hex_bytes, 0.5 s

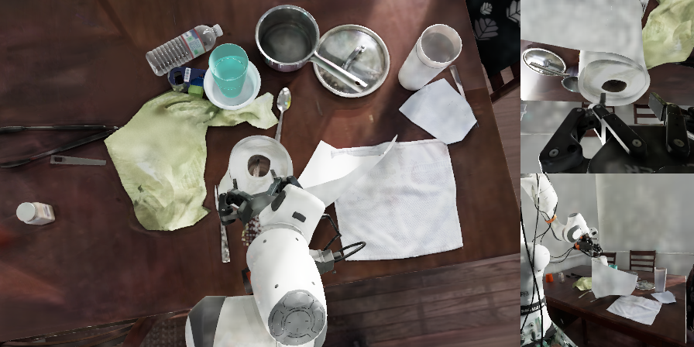R -9 864 136, -15 79 60, -97 1 -25, 61. Camera 1195, 0 99 17, 100 0 0

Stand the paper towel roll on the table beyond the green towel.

7C68898518017F67F845C
